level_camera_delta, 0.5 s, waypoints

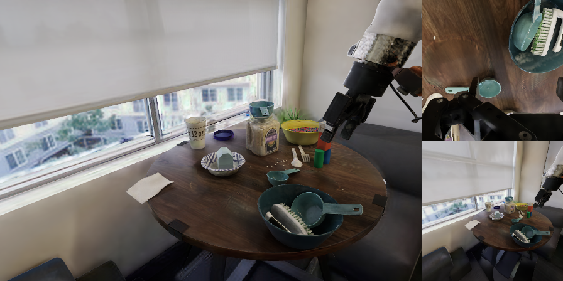R 264 222 498, -32 95 7, -77 -21 -60, 88. Camera 413, -3 38 92, 100 7 0

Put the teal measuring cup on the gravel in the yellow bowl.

R495518462511487472462
